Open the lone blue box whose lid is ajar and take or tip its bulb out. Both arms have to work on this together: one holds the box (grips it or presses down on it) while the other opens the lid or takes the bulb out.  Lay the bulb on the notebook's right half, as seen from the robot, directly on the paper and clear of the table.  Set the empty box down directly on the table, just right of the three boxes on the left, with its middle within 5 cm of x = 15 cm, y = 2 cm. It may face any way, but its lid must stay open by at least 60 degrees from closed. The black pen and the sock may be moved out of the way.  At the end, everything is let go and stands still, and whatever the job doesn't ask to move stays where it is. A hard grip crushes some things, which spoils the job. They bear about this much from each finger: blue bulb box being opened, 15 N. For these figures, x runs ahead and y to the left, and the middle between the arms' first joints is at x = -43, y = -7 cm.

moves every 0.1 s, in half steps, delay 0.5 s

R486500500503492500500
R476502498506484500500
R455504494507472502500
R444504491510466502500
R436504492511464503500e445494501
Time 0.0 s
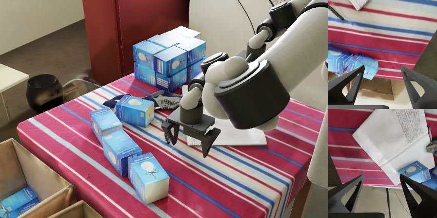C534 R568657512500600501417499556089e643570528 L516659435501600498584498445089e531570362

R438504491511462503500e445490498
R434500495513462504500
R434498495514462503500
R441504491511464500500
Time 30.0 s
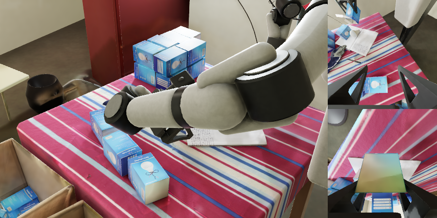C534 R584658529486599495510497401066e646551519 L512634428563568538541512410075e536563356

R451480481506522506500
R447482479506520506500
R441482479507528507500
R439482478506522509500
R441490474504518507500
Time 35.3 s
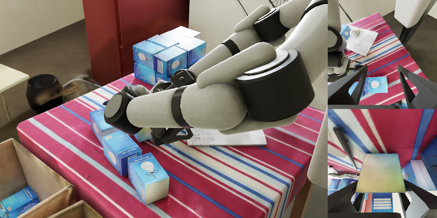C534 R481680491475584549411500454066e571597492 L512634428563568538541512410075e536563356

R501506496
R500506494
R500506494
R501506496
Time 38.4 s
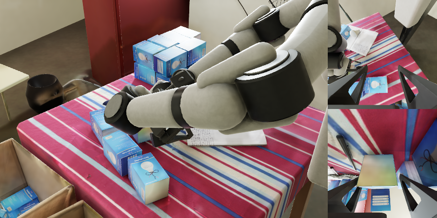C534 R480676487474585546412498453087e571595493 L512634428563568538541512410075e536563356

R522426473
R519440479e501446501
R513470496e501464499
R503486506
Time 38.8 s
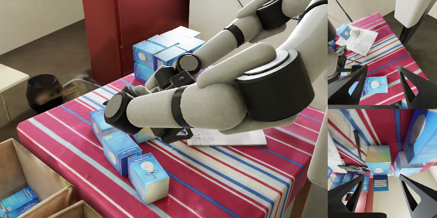C534 R483663483474585546411498454087e572588497 L512634428563568538541512410075e536563356

R501500507
R503502509
R501502507
R503502506
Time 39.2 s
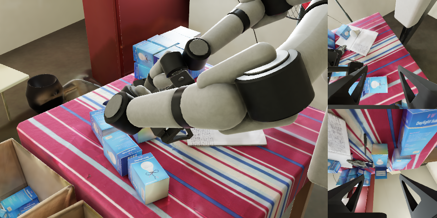C534 R486650476475585547411499454087e573580499 L512634428563568538541512410075e536563356

hold
hold
hold
hold
hold
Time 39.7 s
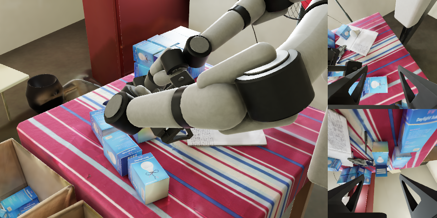C534 R486649477475584548411499454087e573578499 L512634428563568538541512410075e536563356

hold
hold
hold
hold
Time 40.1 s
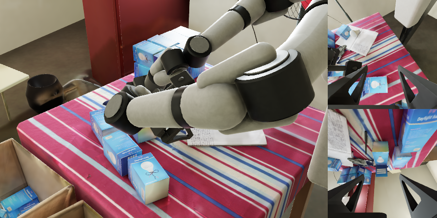C534 R486649477475584548411499454087e573578499 L512634428563568538541512410075e536563356

hold
hold
hold
hold
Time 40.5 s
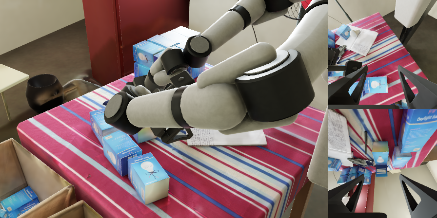C534 R486649477475584548411499454087e573578499 L512634428563568538541512410075e536563356

hold
hold
hold
hold
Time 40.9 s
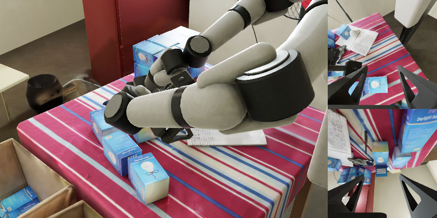C534 R486649477475584548411499454087e573578499 L512634428563568538541512410075e536563356

done
